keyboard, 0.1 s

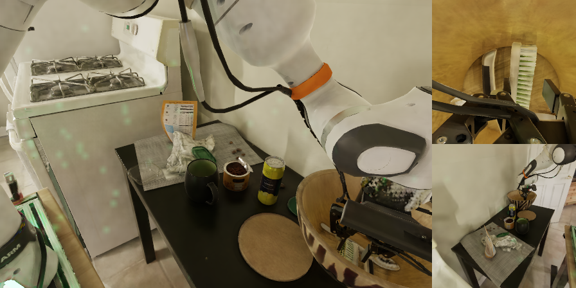R 310 437 289, 0 100 0, -84 0 54, 43. Camera 512, 2 53 85, 100 -4 0

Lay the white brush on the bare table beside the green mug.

> f2 x1
